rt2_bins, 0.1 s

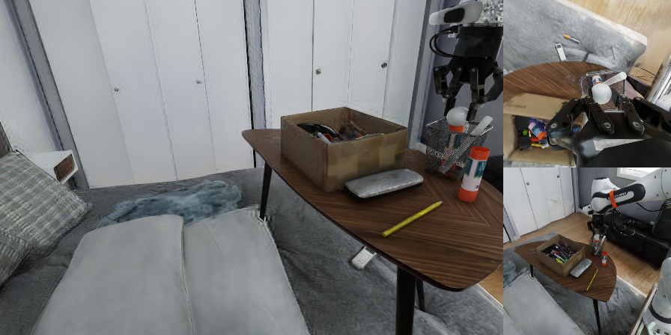R 493 -128 133, 0 1 -100, -98 -21 -1, 42. Camera 35 478 319, 87 -26 -42, -31 -95 -5

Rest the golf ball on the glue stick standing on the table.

0 119 134 137 128 128 128 251
